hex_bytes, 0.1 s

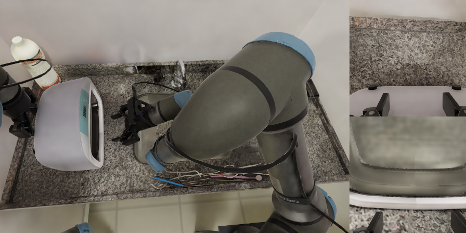R -195 712 315, -87 48 -10, -16 -8 98, 85. L -410 611 284, -8 100 -1, -16 0 99, 69. Camera 760, 4 89 46, 100 -5 0

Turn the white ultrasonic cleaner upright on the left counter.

85D7FE79B7718056D6002800800800800800800332
